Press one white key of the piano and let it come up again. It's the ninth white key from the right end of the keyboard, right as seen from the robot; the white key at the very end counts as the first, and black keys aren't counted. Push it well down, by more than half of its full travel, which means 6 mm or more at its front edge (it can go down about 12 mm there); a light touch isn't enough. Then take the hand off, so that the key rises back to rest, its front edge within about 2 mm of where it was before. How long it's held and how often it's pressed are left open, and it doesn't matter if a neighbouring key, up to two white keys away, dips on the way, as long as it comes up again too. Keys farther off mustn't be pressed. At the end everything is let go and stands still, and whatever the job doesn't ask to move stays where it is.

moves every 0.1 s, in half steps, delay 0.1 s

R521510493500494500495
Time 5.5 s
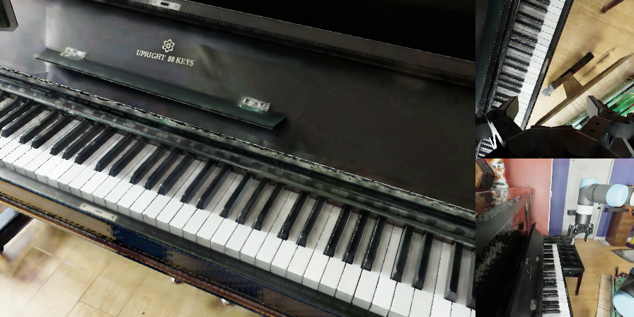C543 R447557366498600498493498400085

R541518488500488500495
R575536477500478500486
R591546473500472500491
R612558465500466502480
R616562465500464502488
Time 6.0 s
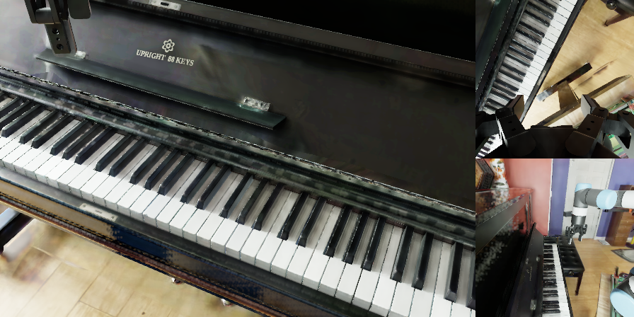C543 R464564361499600498510499401071

R622566462500462502478
R620566462500462500489
R620566462500462502479
R620568462502462502489
R618570463502462502478
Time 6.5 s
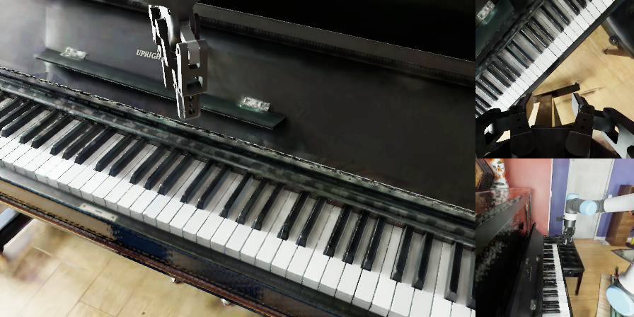C543 R493579353499600498540499408041

R616572465502462500487
R616574465500462500479
R614578465500462500489
R612584465500464502478
R608586466500464502488
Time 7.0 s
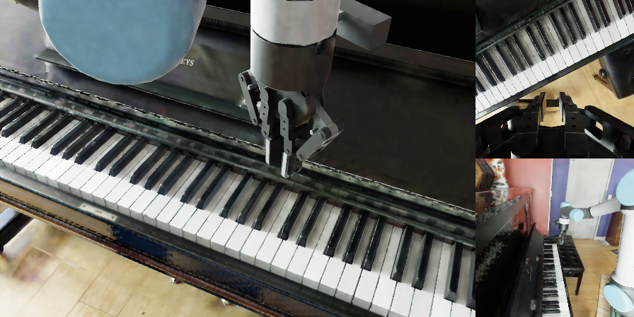C543 R522598344499600499568500426013

R604592467500462502482
R601598469502462500493
R585602473502464500493
R573602477500468500500
R548592483500472502500
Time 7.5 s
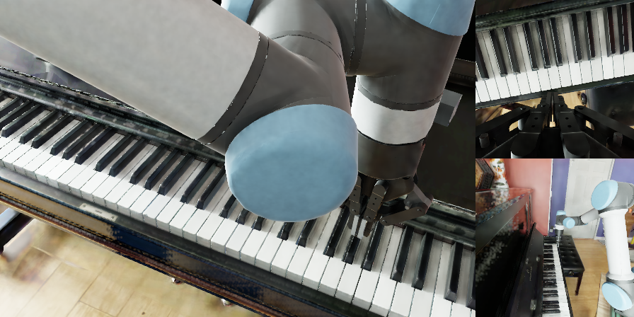C543 R541617339500600499584499446001

R533586489500476502500
R513562494500484502499
R506548497500488500499
R500524498
R498514498
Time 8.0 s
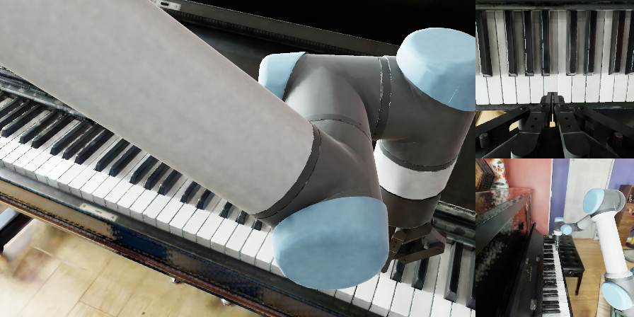C543 R546630337500600499591499458001

R496506499
R496506499
R496504501
R496504501
hold
hold
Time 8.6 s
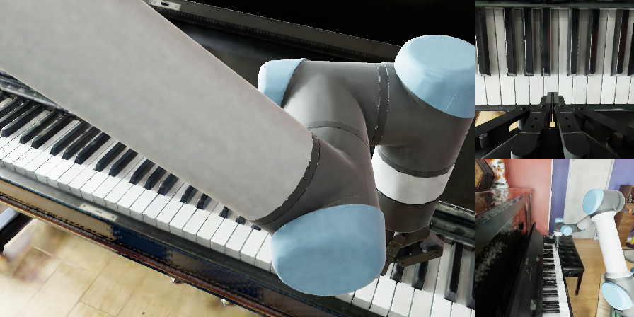C543 R546630337500600499591500458001

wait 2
R498510498
R496520499
R495528497
R498528498
R500528498
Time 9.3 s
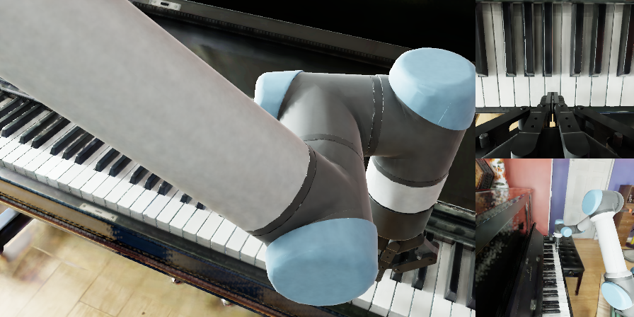C543 R545635337500600499591500458001

R500528500
R500524500
R500518500
R500512500
R500510500
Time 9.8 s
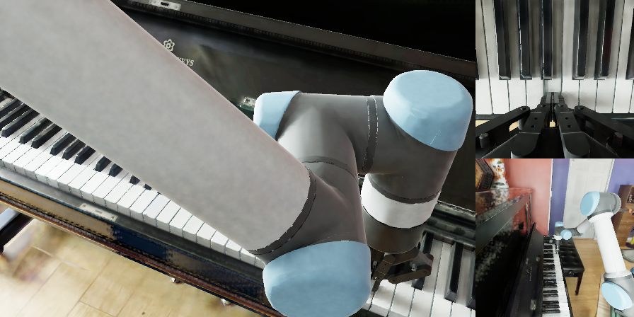C543 R545640337500600499591500458001

R500506500
R500504500
hold
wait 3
R500482500
R500462498
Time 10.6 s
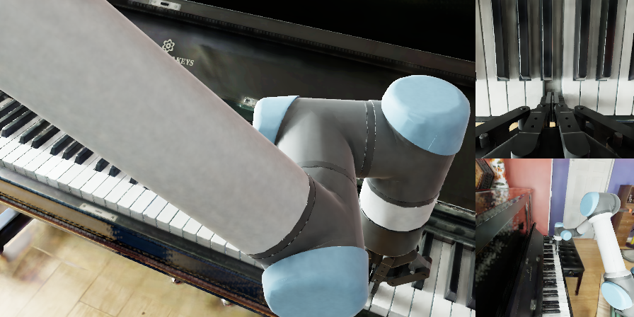C543 R545640337500600499591500458001

R499428494
R499404492
R498388484500500498540
R495388477500500498540
R493406469500500498540
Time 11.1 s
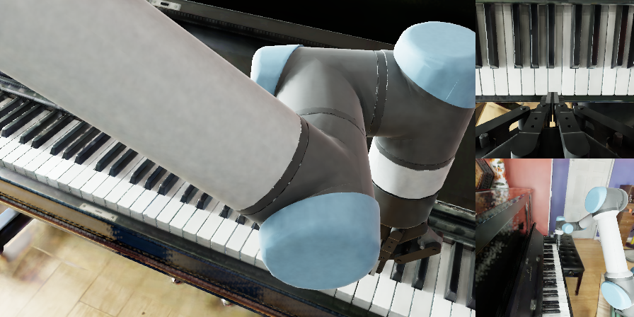C543 R543620333499600500591501458018

R491424467500500498540
R494450473500500498540
R495462481500500498540
R499478490500500498537
R499486496500500498526
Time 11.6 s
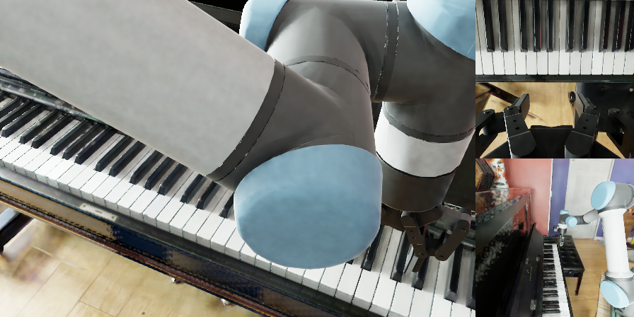C543 R541612329499600500591501458071

R500492500500500500515
R500492500
R502490500
R504492499
R502494500
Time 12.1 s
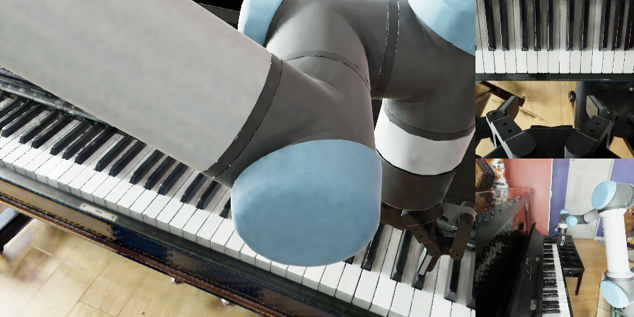C543 R541611329499600500591501458085

R502496500
R502496500
hold
hold
hold
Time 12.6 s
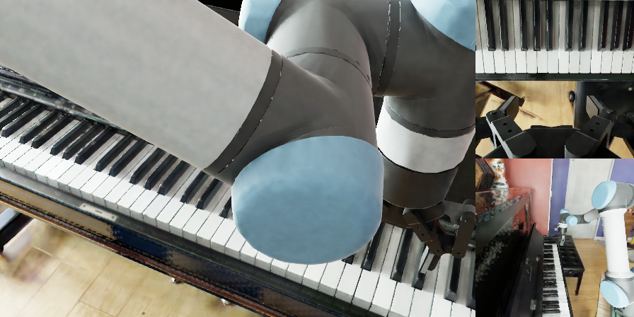C543 R541611329499600500591501458085

hold
hold
hold
hold
hold
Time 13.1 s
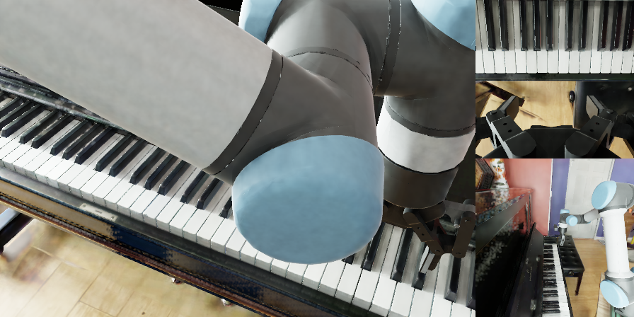C543 R541611329499600500591501458085

hold
hold
hold
hold
hold
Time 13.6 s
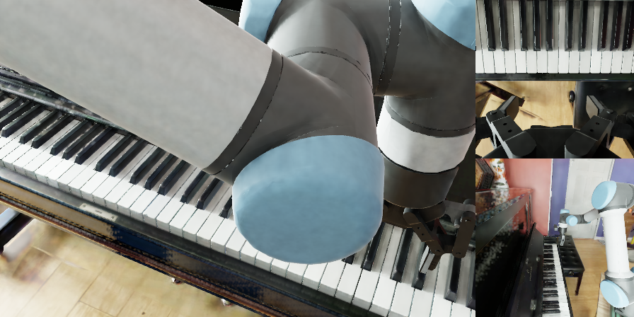C543 R541611329499600500591501458085

done
